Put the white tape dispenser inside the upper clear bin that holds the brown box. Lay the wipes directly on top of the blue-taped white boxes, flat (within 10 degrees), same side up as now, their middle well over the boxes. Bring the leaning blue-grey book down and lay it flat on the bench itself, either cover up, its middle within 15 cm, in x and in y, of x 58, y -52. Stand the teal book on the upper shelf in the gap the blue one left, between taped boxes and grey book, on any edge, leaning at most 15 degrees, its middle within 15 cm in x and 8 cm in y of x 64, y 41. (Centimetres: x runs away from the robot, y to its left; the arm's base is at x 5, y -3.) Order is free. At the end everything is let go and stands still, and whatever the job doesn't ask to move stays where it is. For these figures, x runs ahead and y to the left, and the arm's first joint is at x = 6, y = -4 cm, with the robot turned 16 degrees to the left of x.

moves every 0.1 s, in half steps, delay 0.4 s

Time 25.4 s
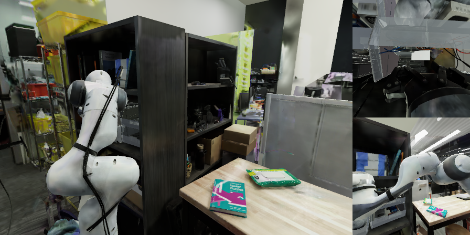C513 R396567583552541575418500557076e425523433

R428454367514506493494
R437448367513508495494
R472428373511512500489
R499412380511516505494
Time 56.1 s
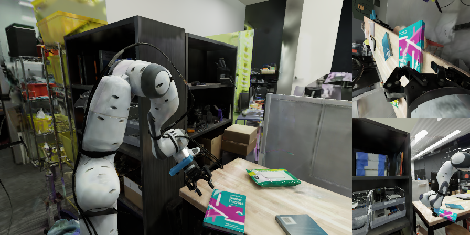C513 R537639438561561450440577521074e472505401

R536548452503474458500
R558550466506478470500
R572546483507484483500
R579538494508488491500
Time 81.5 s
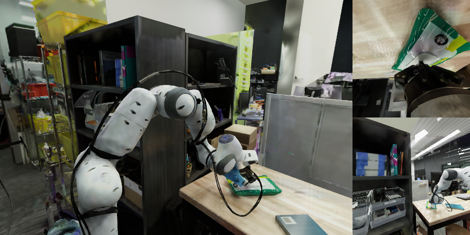C513 R601642469551581529450500587001e496524407

R510454496495508513518
R550452504495518511534
R581458513496528514526
R608476518496536514534
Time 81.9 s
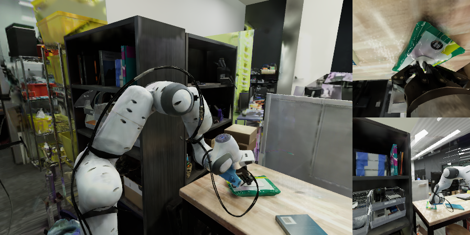C513 R598642467549583528450500587020e493521406

R629496525496542514525
R644514529497546512534
R654524531497548512525
R648526531496544509517
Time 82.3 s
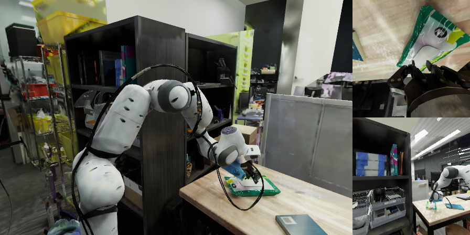C513 R607634466547586521459500591053e493522409

R640524529497540507509
R610520527496532505500
R586516524498524504500
R556512515498516504500
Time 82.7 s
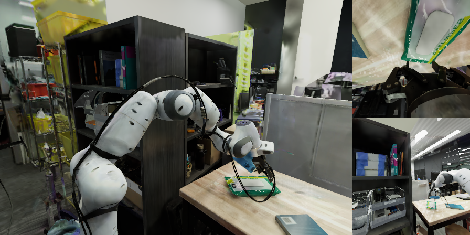C513 R626634468545589510480499598087e498534415

R535508509499512502500
R522504500499508502500
R512500498499508502500
R506498496498506504500
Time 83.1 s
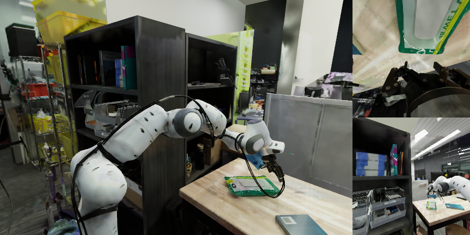C513 R638636471544590504491500600087e505548419

R503498493498506504500
R503498493499506502500
R502500494
R502502496
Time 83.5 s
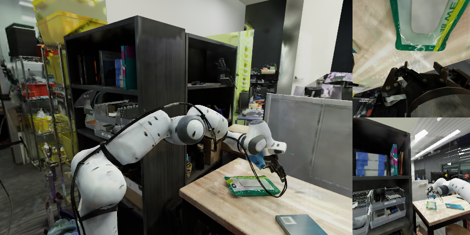C513 R641637472545589503493500600087e507555419

hold
hold
hold
hold
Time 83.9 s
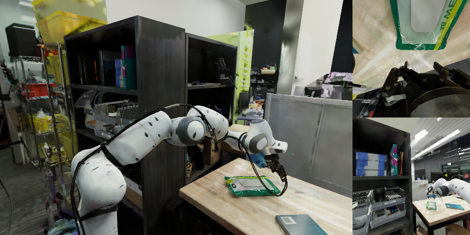C513 R641637471544590502495500600087e508556419

hold
R499506497
R497514497499500502500
R495534496
R494550493
R493562495499498502500
R494568498
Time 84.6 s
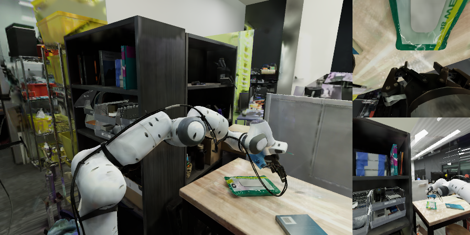C513 R641637471544590502496500600087e508557419

R493556501502498501500
R490544504
R473524508505496504500
R451512512505492509500
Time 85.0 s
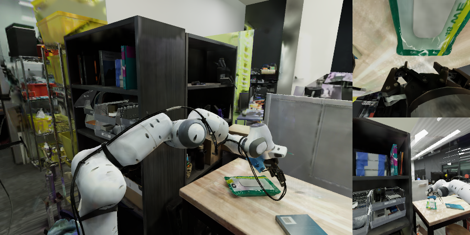C513 R640645470541591500496502600087e508559419

R423504513504488517500
R398498511502482525500
R372496509502478531500
R352496504500474535500
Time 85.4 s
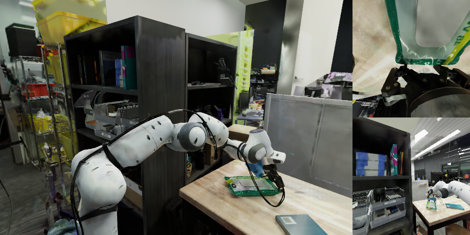C513 R638651469540592500495502600087e508560420

R341498500499472532500
R335498495499472528500
R331498489498472525500
R329496483500474522500
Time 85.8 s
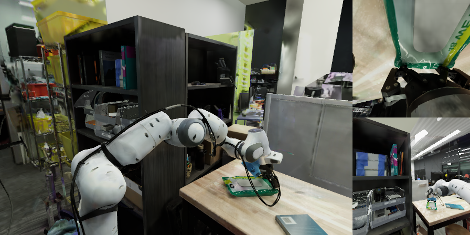C513 R629652471532595502488502599087e506554419

R332494476501478518500
R333494468500480515500
R336494461502486512500
R336492456502490510500
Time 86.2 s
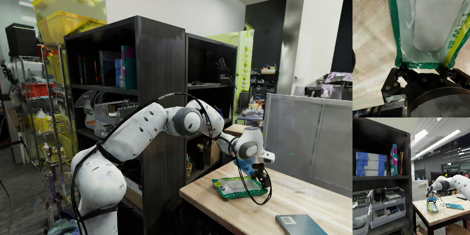C513 R615652471522597503479502598087e503544419

R338492452503492508500
R338492451502492505500
R345490451503492503500
R349490451501494503500
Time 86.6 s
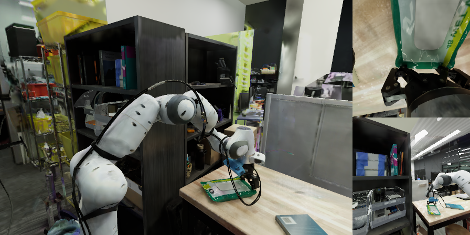C513 R596653468515599503473502596087e496531416

R365490453502494501500
R384488457
R406490464
R426490470
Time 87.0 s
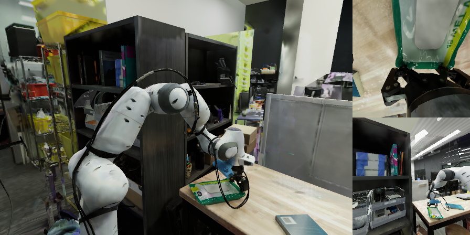C513 R580653463513599503471501596087e489522413

R445488476
R456490481
R463490484
R466492488
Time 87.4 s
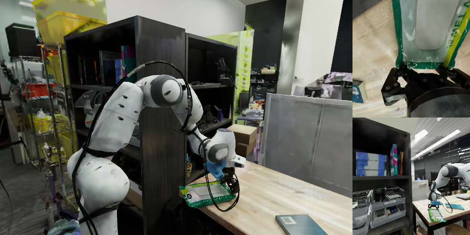C513 R571653460513599504470500595087e484516411

R468492488
R468492488
R468494488
R471498487
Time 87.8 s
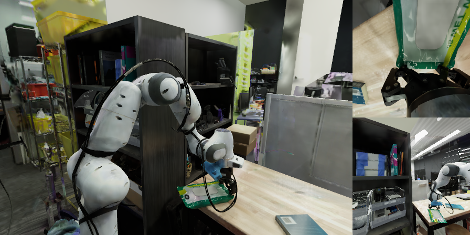C513 R568653459512599504470500595087e483514410

R477502488
R487506490
R496506494
R503506497
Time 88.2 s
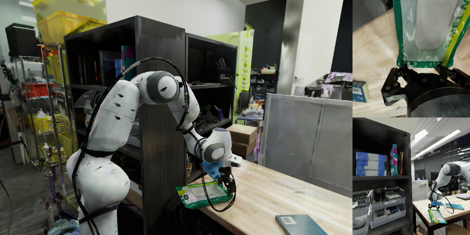C513 R566651459514599505469500595087e481513409

R504506500
R506506502
R506506502
R506506502
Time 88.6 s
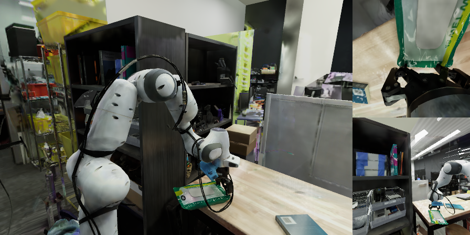C513 R564651457513599505469500595087e480512408

R506506502
R506504502
R506504502
R506504502
R507494503
R509484504
R509456504
R507428505497498501500
R480404496493494501500
R451386488489488500500
R403386472484482497493
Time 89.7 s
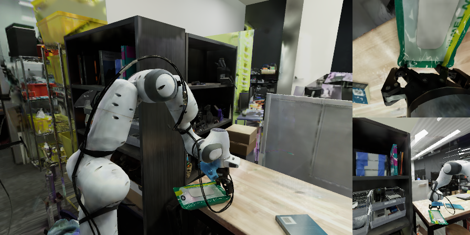C513 R565651457514599504469500595087e479511407

R363394454478476495493
R327412441471470492489
R308426435467466486500
R302442444461460479495
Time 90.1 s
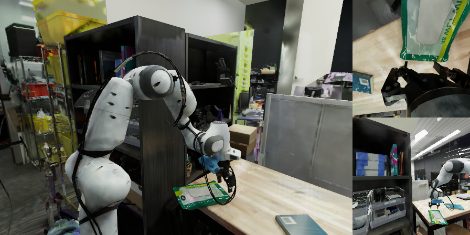C513 R564640457516599499464507593086e474507403

R303454453458454471500
R318468463456450461500
R334476471454446454500
R366486473454448445500
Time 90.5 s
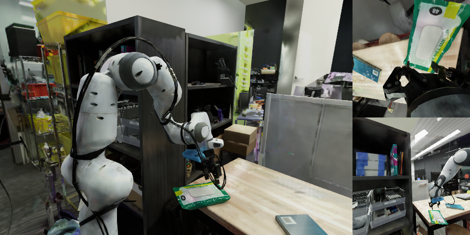C513 R541630450524596483450527582075e462499392

R391492475454448439500
R419508481459448433500
R437522490463448430500
R448548504466446431500
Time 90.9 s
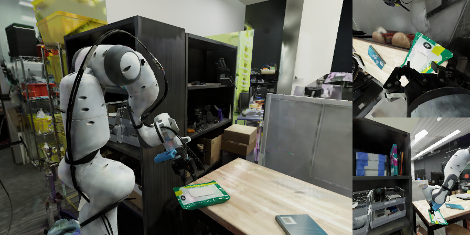C513 R516629448550582471439557555074e452496385

R451568518466444431500
R464580528471448440500
R477588534475450446500
R509578534482464462500
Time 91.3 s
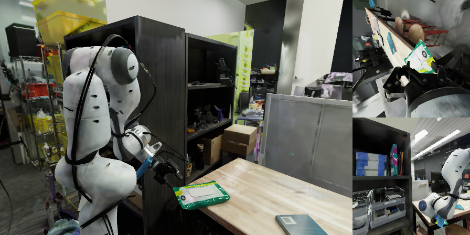C513 R504630446582552476454585525074e448498395

R539566530488476473500
R565544521494490484500
R583524514498498490500
R579510508
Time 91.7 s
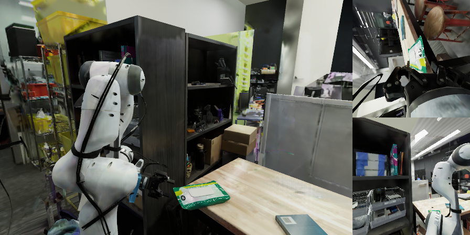C513 R500641449597524497476597504074e448508418

R571502502
R550500500
R533502499
R518502499
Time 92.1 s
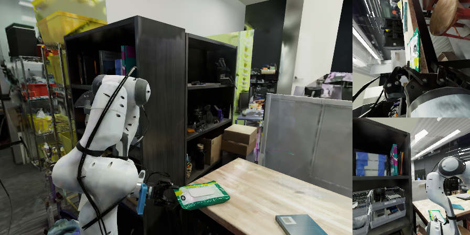C513 R510648451598518503482598500074e451517430

R510504498
R506504496
R506504496
R506502496
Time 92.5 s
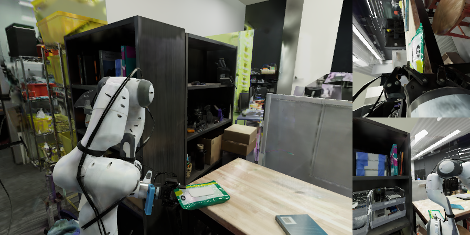C513 R516648452599516503484599500074e454518430

R506502496
R505502498
R503502497
hold
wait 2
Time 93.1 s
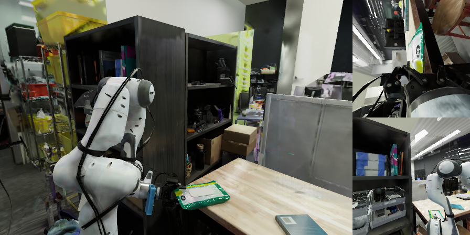C513 R516648452599517502483599500074e454518431

R497496501
R499496502
R499496502
R498496499
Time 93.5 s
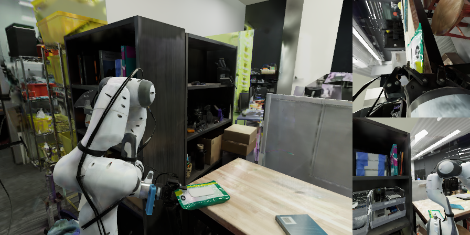C513 R517648451598517501483598501074e455518430

R498496499
R498496499
R498496499500500500460
R498496499500500500460
R498496499500500500460
R499498497500500500460
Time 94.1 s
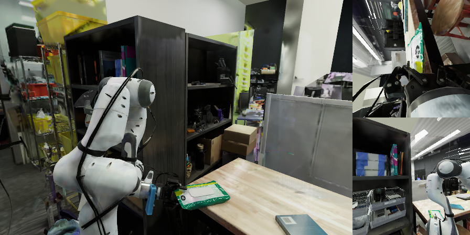C513 R517648451598517501483598500074e455518430

R499498497500500500460
R497500497499500502460
R497500497499500502463
R498500495500500500468
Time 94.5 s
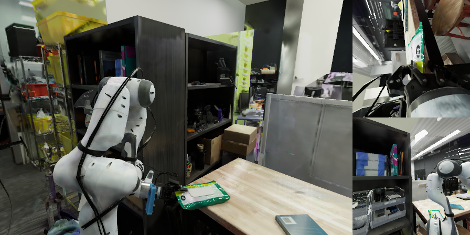C513 R517648452598517501483598500045e455518430

R498502495500500500469
R498502495500500500469
R498502495
R498502495
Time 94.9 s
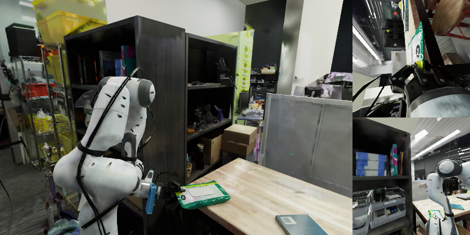C513 R517648452598517501483598499031e455518430

R497502497
R499502497
R499492497
R496482498501500498490
R496454500501500494490
R494426499500500489490
R481396505500500485490
R468374508502500481471
R438364519500498478472
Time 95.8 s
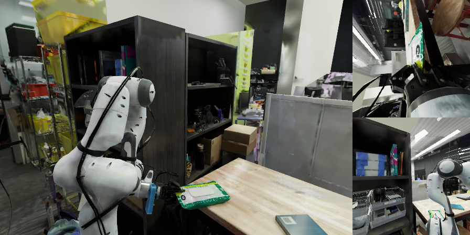C513 R516647451598517501483599499029e454516428

R417356527502496475473
R385358536500494474474
R364364538500494474490
R352370537501494477490
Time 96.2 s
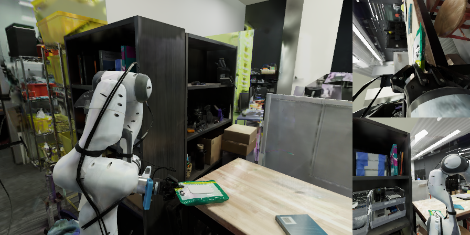C513 R512637450599515499485599500026e450511422

R348374535501494477490
R348376531501494477490
R347378526500494478490
R347378517502492479490
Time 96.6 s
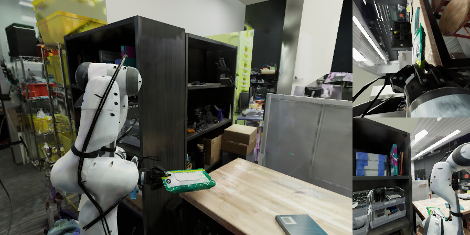C513 R493623454600508501492600500026e442506415

R344378509502492479490
R343376500504488480490
R343374492504486480490
R343372481503482482490
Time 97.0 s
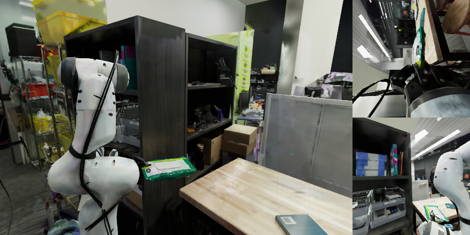C513 R469611455600503506497600501026e433503409

R345370471503480482490
R349366462505476483490
R352362454505472483490
R360358447506468485490
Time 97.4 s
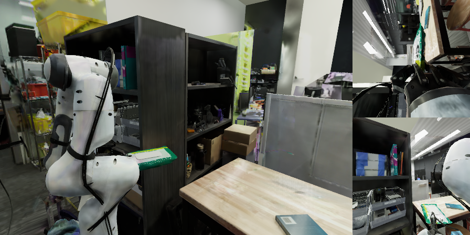C513 R447598453599497514502600502026e427501402

R364352442505466487490
R373342441505464489490
R379332442507462490490
R391320449506462492490
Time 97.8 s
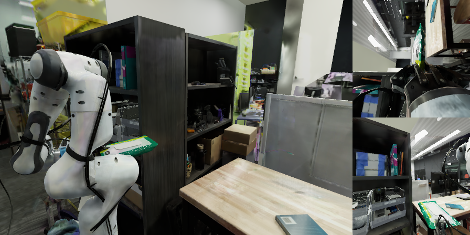C513 R425585447595492530507600504025e424499393

R398310459505460493490
R409298479504460495490
R417290495503462497490
R428290517500466500490
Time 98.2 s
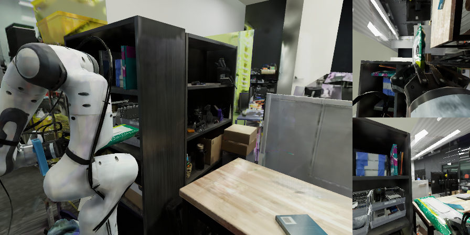C513 R406568439587491549508600506025e427497377

R436290533499470502490
R446294555497476503490
R450300570496480505490
R452306586494484504490
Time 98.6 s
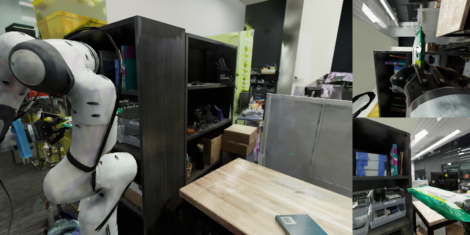C513 R393545436574490566507600507025e438496360

R452314597494488504490
R454320609494492504490
R453326619494494504490
R452332632494498504490
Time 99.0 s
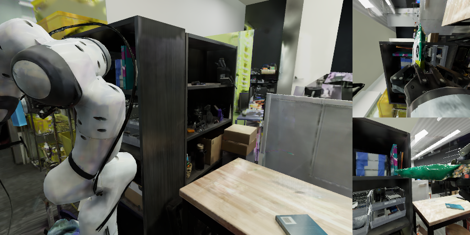C513 R385520445565495576504600504025e446498351

R450340642494500504490
R448348652494504504490
R449356661494504504490
R451364670495506507490
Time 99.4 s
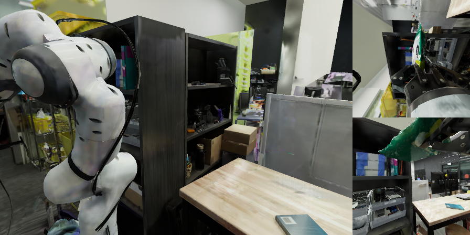C513 R380499458561500580501600500025e445497354

R454372678495508507490
R461386673495508507490
R469402665495510507490
R480428633495510507490
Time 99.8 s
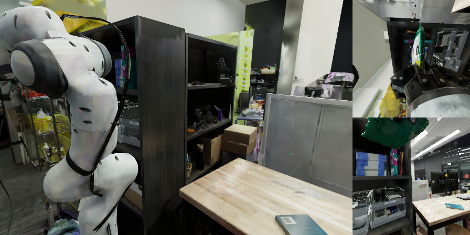C513 R374480476560503580500600497025e437496366

R490446605495510507490
R500466567495510507490
R505476539496510505490
R507480520498508504490
